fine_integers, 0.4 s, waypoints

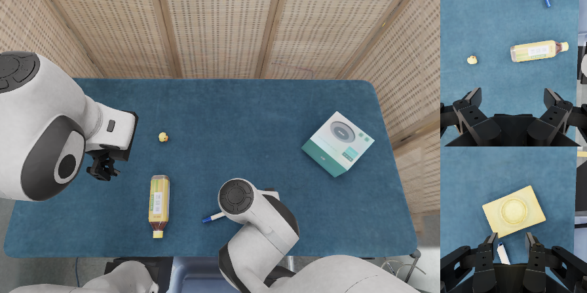R 253 -110 85, 1 -21 -98, -99 -11 1, 38. L 337 242 314, 3 0 -100, -100 2 -3, 85. Camera 175 -10 863, 35 2 -94, 9 -100 1
25264,-10952,8477,22210,-19903,2295,3810,33733,24208,31399,-21754,22296,-350,8498

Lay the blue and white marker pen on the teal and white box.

24641,-2573,6643,26597,-16621,4,3767,33733,24208,31398,-21755,22296,-350,8499
